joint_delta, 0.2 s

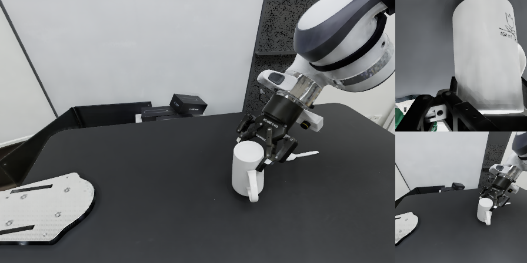R joints -21 43 36 -108 21 133 -114, 560 242 122, -23 58 -78, -95 -30 6, 72. Camera 271 448 463, 76 -21 -61, -25 -97 2

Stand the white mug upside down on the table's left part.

R457562536544538472434459
